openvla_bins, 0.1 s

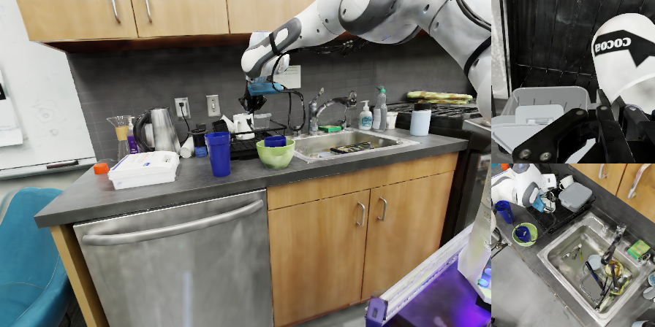R 23 -219 1078, -10 77 63, -92 17 -36, 9. Camera 434, -8 -95 -31

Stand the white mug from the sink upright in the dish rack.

129 133 129 127 128 128 1
